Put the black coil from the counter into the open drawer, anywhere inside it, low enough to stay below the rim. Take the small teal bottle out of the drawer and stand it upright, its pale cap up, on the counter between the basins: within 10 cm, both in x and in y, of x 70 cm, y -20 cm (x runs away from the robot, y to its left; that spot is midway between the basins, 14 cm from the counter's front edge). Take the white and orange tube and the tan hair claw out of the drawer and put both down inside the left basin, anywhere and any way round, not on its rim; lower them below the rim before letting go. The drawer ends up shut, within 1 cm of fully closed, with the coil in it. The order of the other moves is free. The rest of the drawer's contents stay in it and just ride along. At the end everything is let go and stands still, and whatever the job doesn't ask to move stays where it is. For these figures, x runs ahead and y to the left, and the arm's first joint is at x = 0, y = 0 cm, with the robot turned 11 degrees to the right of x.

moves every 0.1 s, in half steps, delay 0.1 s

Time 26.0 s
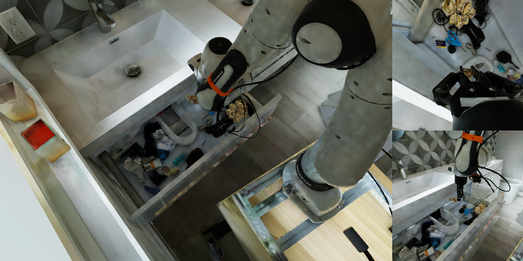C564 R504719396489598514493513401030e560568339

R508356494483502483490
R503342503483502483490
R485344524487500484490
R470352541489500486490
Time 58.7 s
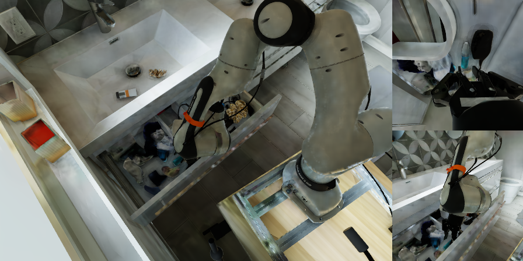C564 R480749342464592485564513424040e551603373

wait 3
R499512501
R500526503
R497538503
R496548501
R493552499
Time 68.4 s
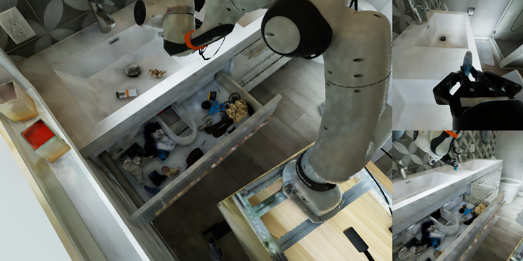C564 R511677456560558555569497428027e552580354

R504522581520488489490
R505520586523488489490
R507518598525486486490
R500520579520488489490
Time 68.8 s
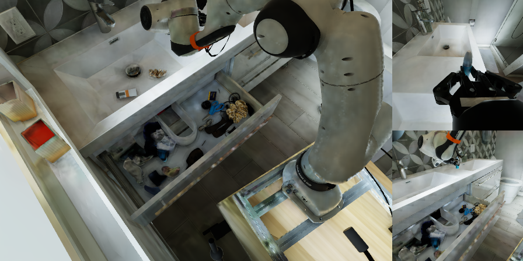C564 R515677467563547562570500429027e550584357

R497546568516488490490
R495568559513490493490
R489574545510490496490
R483572534506490497490
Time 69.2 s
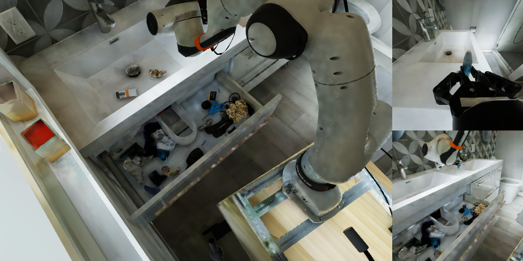C564 R519680475564540566571502430027e548589360

R479558524504490499490
R476544518504490499490
R475532517503490500490
R476526516503490500490
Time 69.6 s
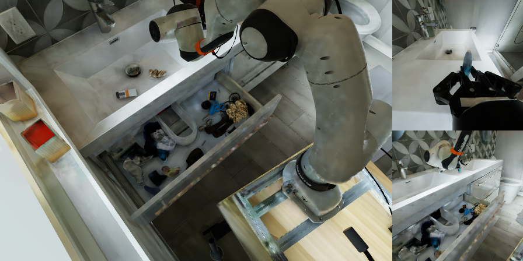C564 R520687477564538567571502430027e546593363

R479522516501490499490
R480522514501490499490
R482524516501490499490
R480524514501490499490
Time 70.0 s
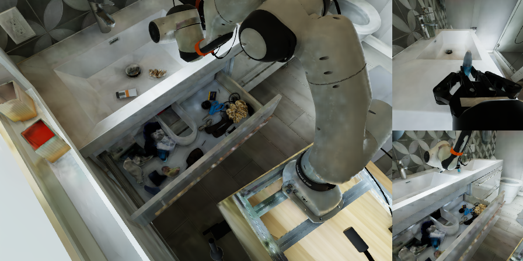C564 R519687477564538567572502431027e546594363

R484522513501494499540
R489516509500496500540
R493510504500498500540
R499506501499500501535
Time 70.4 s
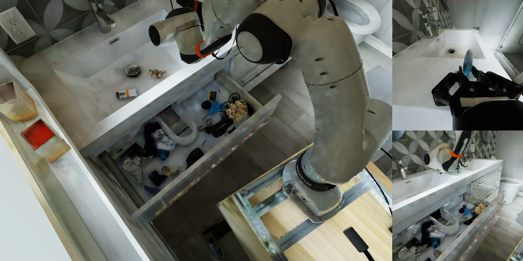C564 R517690479562537569574502433039e545596363

R501500501500500500527
R501496499500500500518
R501496499500500500510
hold
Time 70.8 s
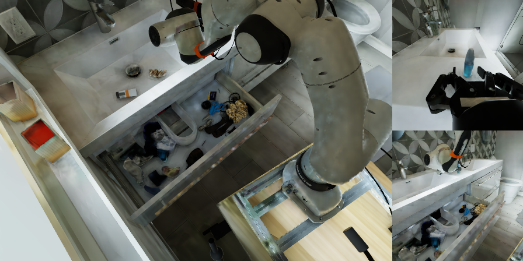C564 R517690479562537570574502433069e544596363

hold
hold
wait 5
R483474477500500500518
R465452456500500500518
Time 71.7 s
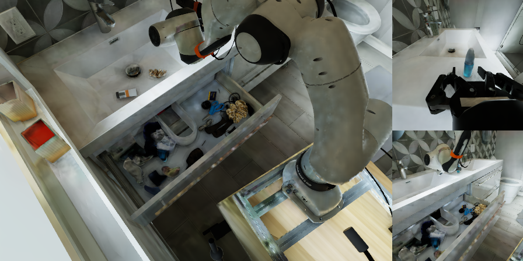C564 R517690479561537570574502433071e544596363

R449432435500500500515
R446422418497502500507
R467444428496504499500
R493470448493506499500
